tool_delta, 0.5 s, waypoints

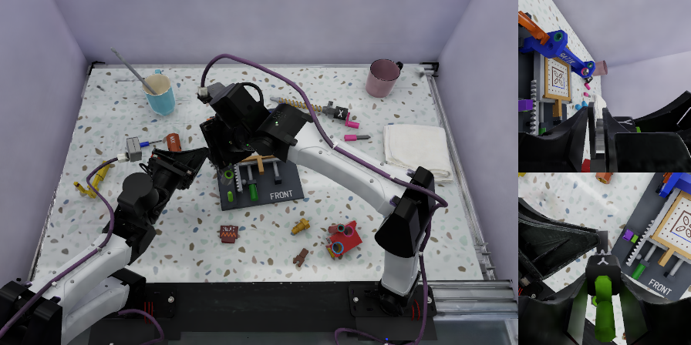R -84 723 441, -52 74 42, 76 18 62, 36. L -132 751 463, 37 7 93, 29 -96 -4, 17. Camera 949, 0 88 48, 100 0 0

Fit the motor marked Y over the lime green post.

R447522437493493500464 L509496474508495508499
